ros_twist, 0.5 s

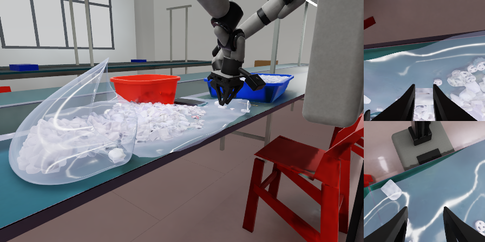R 341 -180 61, -52 24 -82, 39 92 3, 41. L 284 -51 66, 21 -8 -97, 15 99 -5, 21. Camera -100 601 213, 62 -73 -27, -76 -65 0

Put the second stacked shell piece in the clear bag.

right_twist: {linear: {x: 0.007, y: -0.032, z: 0.002}, angular: {x: -0.15, y: -0.41, z: 0.15}}
right_gripper: {position: 0.033}
left_twist: {linear: {x: 0.018, y: 0.228, z: 0.053}, angular: {x: 0.02, y: 0.33, z: 0.60}}
left_gripper: {position: 0.011}
